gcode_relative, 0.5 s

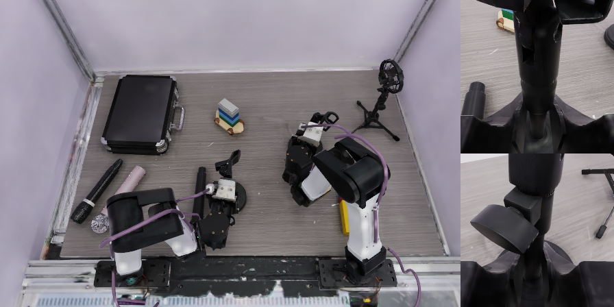R 408 -215 74, 91 -41 -6, -41 -91 0, 18. L 237 39 95, 98 -18 -5, -18 -98 0, 24. Camera -159 12 964, 49 2 -87, 0 -100 -3

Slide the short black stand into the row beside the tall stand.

T1 G91 G1 X0.0 Y0.0 Z0.0 A0.0 B0.0 C0.0 S0.0
T2 G91 G1 X-0.5 Y0.2 Z0.0 A0.0 B0.0 C0.0 S0.0
